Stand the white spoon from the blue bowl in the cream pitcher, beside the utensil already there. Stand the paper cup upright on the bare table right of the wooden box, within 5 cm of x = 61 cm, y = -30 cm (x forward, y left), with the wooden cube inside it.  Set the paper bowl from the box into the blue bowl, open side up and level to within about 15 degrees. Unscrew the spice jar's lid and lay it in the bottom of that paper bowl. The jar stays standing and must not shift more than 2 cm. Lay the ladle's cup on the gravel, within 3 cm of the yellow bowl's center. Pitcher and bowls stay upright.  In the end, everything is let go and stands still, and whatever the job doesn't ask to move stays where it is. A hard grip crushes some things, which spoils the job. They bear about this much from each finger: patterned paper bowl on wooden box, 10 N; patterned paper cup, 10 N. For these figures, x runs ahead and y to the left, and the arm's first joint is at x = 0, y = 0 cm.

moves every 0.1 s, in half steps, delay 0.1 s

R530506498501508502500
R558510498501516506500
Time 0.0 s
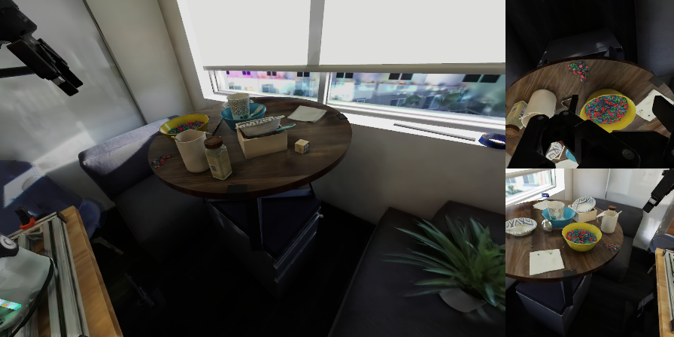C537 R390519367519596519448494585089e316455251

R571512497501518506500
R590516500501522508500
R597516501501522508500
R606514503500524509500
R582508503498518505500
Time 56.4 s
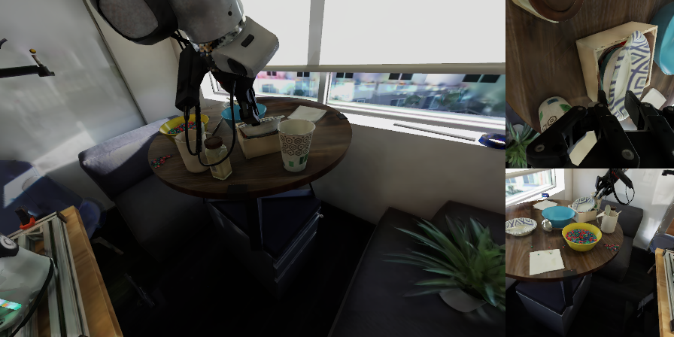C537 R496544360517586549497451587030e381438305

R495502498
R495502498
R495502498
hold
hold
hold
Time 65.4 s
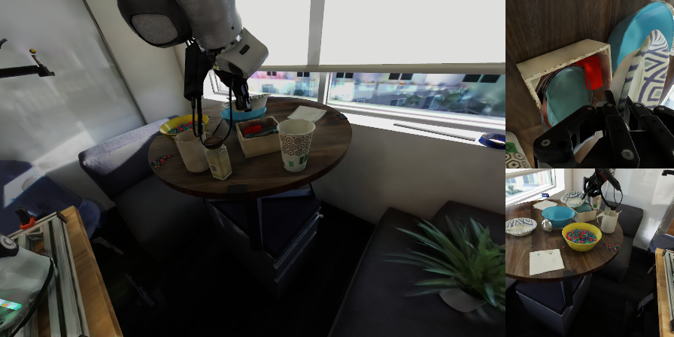C537 R490545385510582556499443582014e383440312

R478516584506502508500
R480516574504502509500
R480522579504502509500
R479528581504502509500
R484524568505504507500
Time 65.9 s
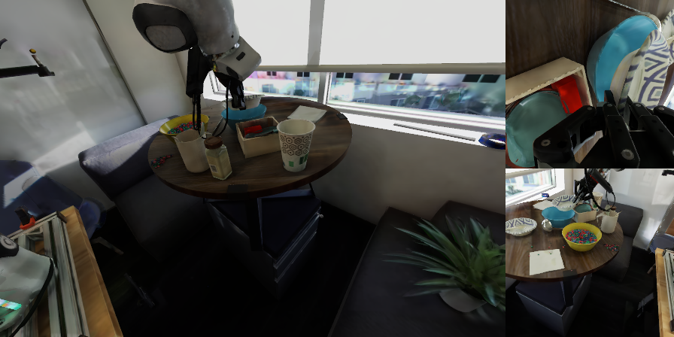C537 R485548399506582557502443582014e384443317

R488534556501504506500
R493544543495504504500
R496550526487502506500
R499556513482502504500
R503548503477500502500
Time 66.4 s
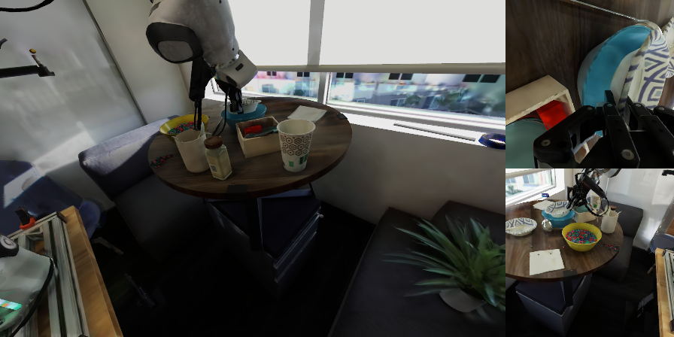C537 R482555407503584554505446584014e386446324

R505540498475500502500
R505526496478502501500
R505518496483502501500
R502510495490500502500
R500506496495500502500
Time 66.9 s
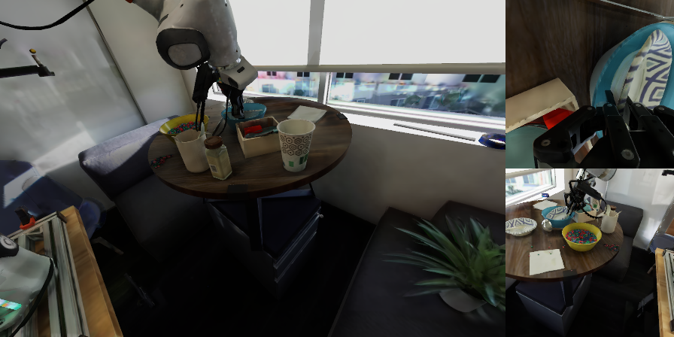C537 R482561408504590543505457590014e387449328

R498502496497500503508
R497500499497500503508
R496480491497498503506
R495464483
R492446473
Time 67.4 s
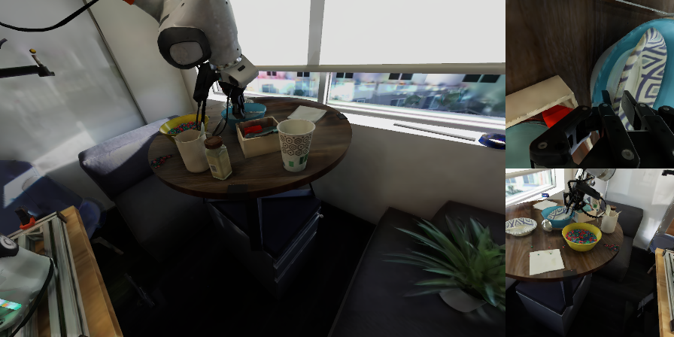C537 R483561407505591541505459591022e387450329

R487432466
R482434473490498507500
R478444481482498508500
R476462495473500508500
R481478506470500507500
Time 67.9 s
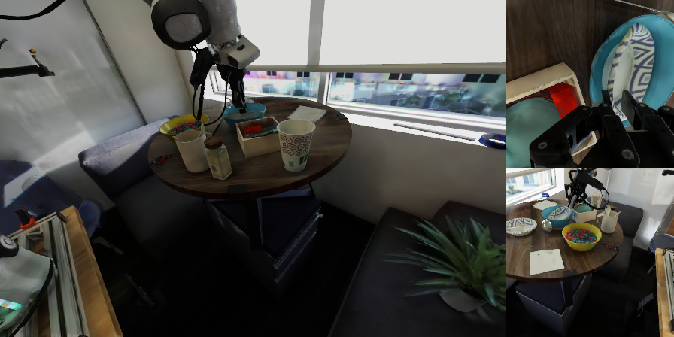C537 R484551404505593536505464593022e385447326

R485492506473500508500
R493500505475500507500
R499504503475500507500
R503506501476500506500
R503504501480500504500
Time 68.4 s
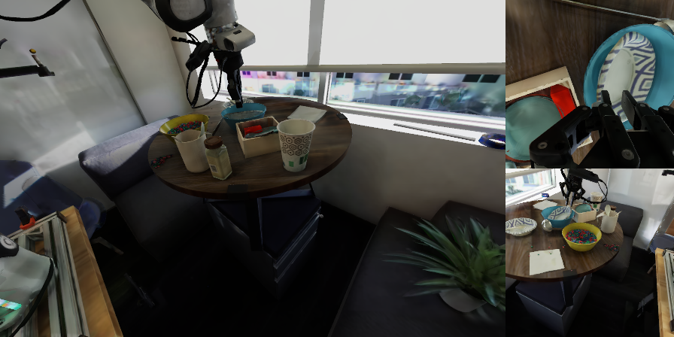C537 R482549407503598521505478597022e385448329

R501504497486500504500
R499502494491500504500
R498502490493500505500
R495500489493500505500
R495500489495500504500
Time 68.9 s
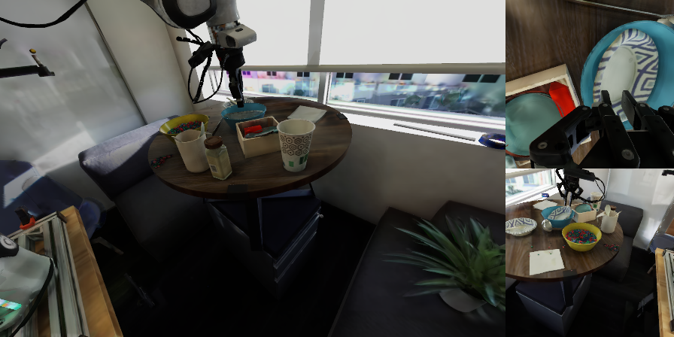C537 R483549408503599516506484599022e386451332

R494500492
R496502495
R497502497
hold
hold
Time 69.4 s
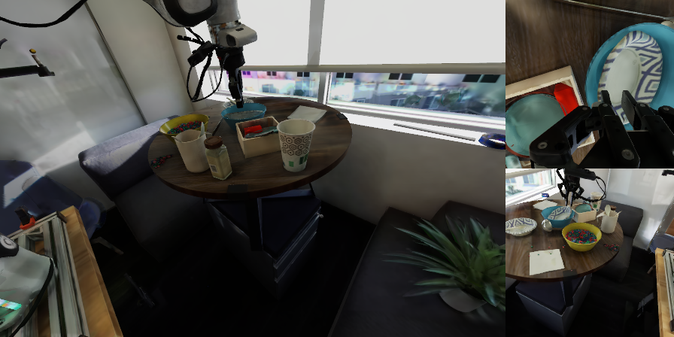C537 R483549406501599514506486599022e386451332

hold
R502512504500494500500
R505524507500486500500
R505540507500486500500
R505550507500488500500
R507552506503492501500
R509550509506492499500
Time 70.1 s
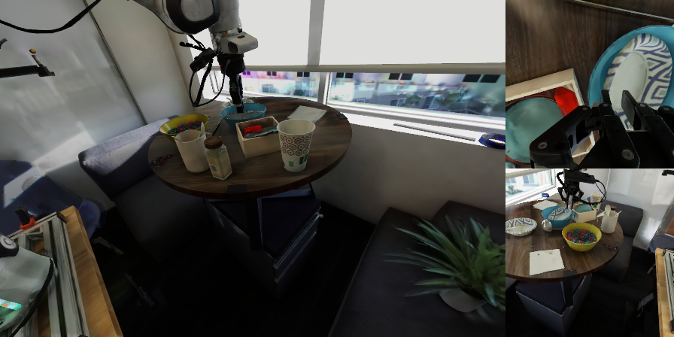C537 R482553406500599512503488599022e386452334

R510540509508494499500
R509532509508494499500
R507520510509494500500
R505510511511494500500
R505472511511496500500
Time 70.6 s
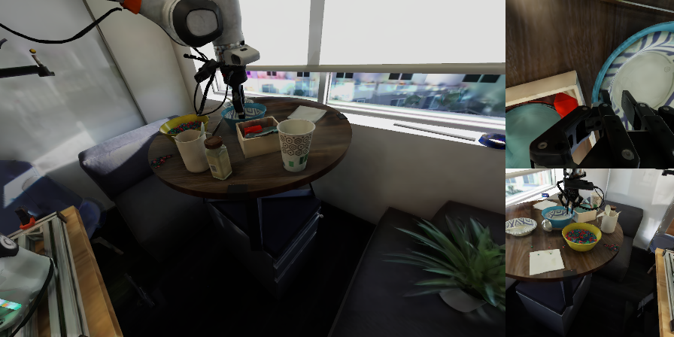C537 R483560406500600509502491600022e388455336

R504436509511496500500
R495410478509498500505
R483396442505502502505
R473414409502506504511
R462440394500508504507
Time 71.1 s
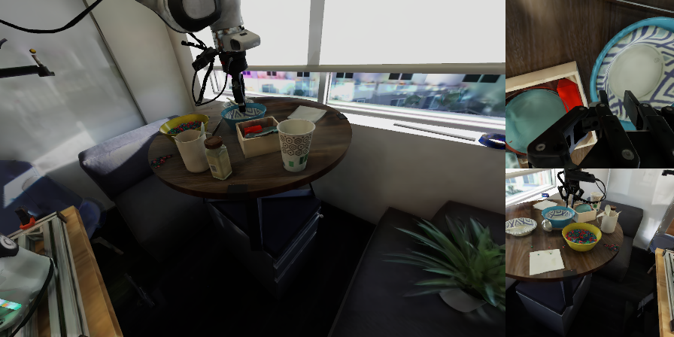C537 R485550404502599511502489599028e387452333

R452466392498510505505
R454486422500506504500
R452490425500506504507
R453490423501506502507
R454486411499508503505
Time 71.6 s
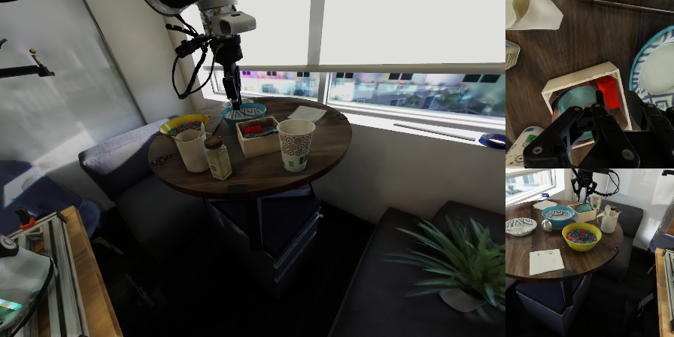C537 R482544387501600507508493599039e383444322

R459486433503506501500
R458484431503506501507
R457484427502508499507
R456484417502508499505
R462486438504506500500
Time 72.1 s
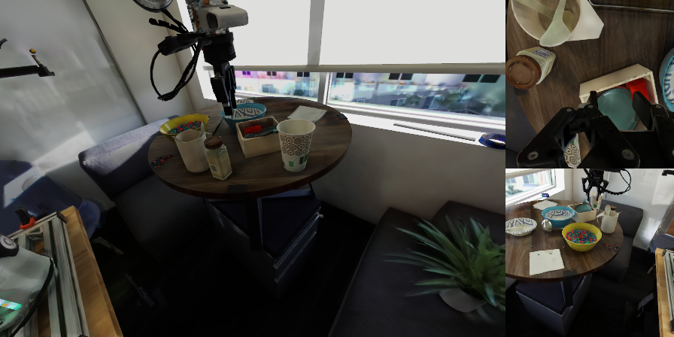C537 R479542374500600503513497599049e379440314

R460484435504506500507
R459484428502506499507
R458484416502508499505
R462486438
R462488438504504500506
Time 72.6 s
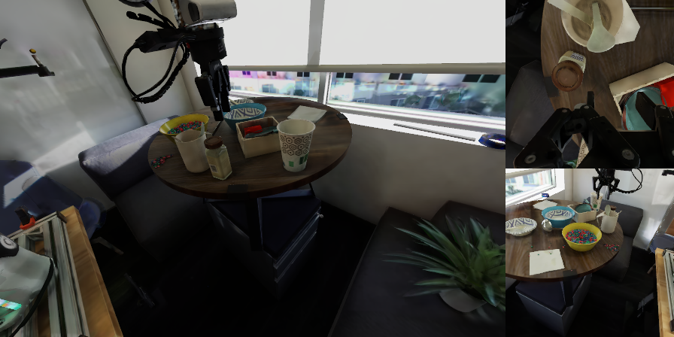C537 R475540359501600500519500598056e375436303

R464488444503504501506
R464492444503504501505
R467492449503504501500
R471494465
R474502476
